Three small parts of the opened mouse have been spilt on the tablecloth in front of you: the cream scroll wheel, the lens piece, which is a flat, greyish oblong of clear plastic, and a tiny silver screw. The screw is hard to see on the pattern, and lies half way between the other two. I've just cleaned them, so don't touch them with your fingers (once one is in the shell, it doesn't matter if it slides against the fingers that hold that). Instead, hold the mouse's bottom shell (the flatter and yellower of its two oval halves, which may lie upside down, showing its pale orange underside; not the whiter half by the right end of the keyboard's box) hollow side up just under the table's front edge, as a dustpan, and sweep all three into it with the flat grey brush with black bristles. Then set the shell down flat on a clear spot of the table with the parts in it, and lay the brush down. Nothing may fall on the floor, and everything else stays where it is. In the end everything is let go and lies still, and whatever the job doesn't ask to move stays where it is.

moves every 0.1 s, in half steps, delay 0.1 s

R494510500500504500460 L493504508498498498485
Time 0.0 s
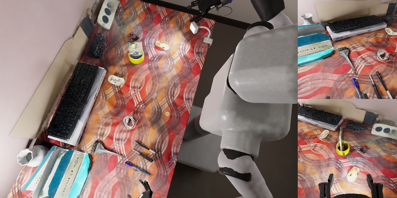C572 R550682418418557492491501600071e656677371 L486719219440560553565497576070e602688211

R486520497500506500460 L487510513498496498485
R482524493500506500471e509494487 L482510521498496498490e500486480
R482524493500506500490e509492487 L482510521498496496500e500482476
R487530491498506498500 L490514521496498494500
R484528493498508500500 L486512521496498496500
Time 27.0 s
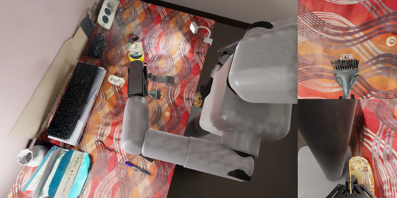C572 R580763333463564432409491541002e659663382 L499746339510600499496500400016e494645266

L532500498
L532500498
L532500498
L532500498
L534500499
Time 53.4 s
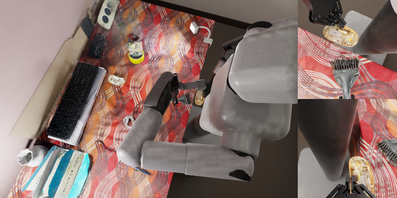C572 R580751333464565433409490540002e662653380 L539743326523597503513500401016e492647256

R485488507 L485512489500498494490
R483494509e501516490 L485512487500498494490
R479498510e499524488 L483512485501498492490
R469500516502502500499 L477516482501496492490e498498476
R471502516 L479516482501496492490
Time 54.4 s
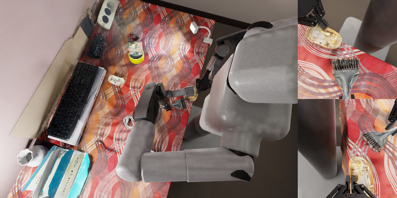C572 R570749338464566434409492540002e660660382 L531747320535594505515500401016e491648245

R481500509 L489512489
R483500507 L493510491
R481502509 L493512489500496496490
R477504512 L489516487500494496490
R477506512 L491518489500494498490
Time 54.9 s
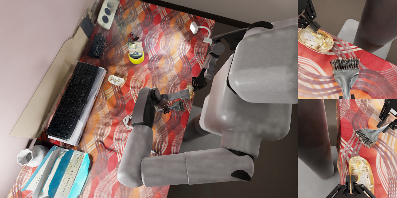C572 R565750341464566434409491541002e657664383 L529750317538592507517500402016e492650242

R483508509 L493516489500494498490
R490512503 L493514489500494498490
R496514502 L493516489500494498490
R496516502 L495516490500496498490
R498510500498498498514 L495510492498498498518
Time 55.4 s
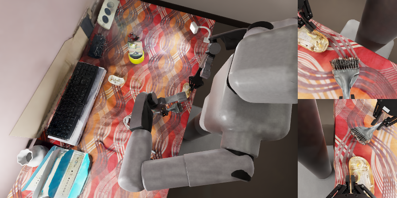C572 R561752343464566434409491541002e655668385 L527753314540591509522500402016e492651239

R500504498498498498508 L496506498500498500518
R502500498500498500505 L498502500500498500515
R504500498
R504502498
hold
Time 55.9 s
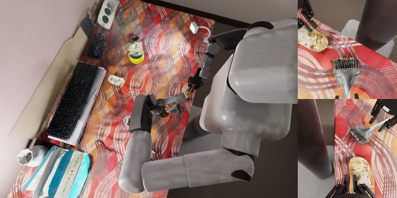C572 R561753343465565433409492540009e654669386 L527754314540591509523500403032e493652238

hold
R502494500 L500496500
R502488502 L498488500
R504468506 L494468500
R505452510 L488450501
R509434517 L478430500
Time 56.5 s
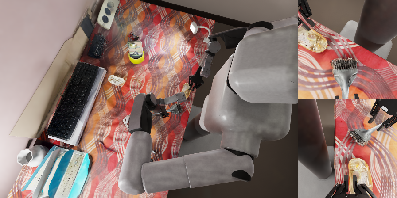C572 R561748343465565433409492540009e655666386 L527751313541591509523499403032e492650237

R512424521 L474418500
R509452515 L480446502
R506486504 L490480503
hold
hold
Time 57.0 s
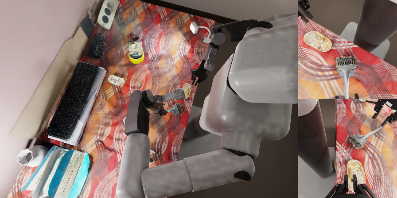C572 R563737346465566433409492540009e658659385 L523739313540591509523499403032e492643233

hold
hold
hold
hold
hold
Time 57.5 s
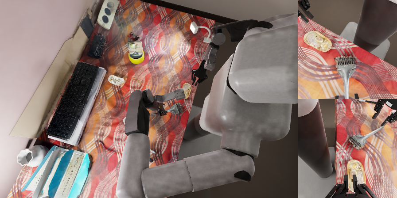C572 R563737346465565433409492540009e658659385 L523739313540591509523500403032e492643233

hold
hold
hold
hold
hold
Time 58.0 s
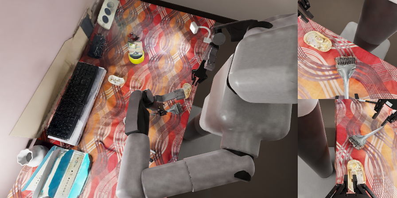C572 R563737346465565433409492540009e658659385 L523739313540591509523500403032e492643233

hold
hold
hold
hold
hold
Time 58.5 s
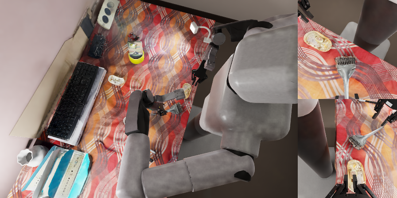C572 R563737346465565433409492540009e658659385 L523739313540591509523500403032e492643233

done
